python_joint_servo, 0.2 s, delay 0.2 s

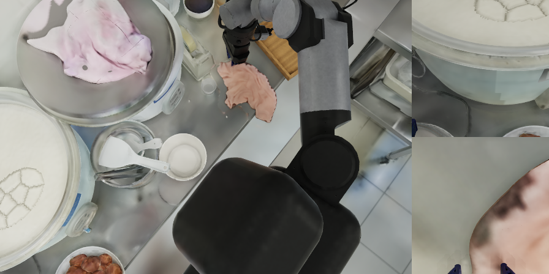R joints 89 -145 -45 -68 -145 41 15, 363 -476 21, -1 0 -100, -85 53 0, 30. L joints 45 67 59 -123 110 50 118, 346 404 300, 76 -33 -57, -41 -91 -2, 103. Camera 117 -4 1072, 14 -19 -97, -80 -60 0
right.servo_j([1.548, -2.536, -0.793, -1.182, -2.526, 0.709, 0.255])
right.gripper.move(0.030)
left.servo_j([0.787, 1.175, 1.028, -2.151, 1.917, 0.875, 2.059])
left.gripper.move(0.103)

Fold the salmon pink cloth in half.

right.servo_j([1.573, -2.552, -0.805, -1.159, -2.538, 0.705, 0.242])
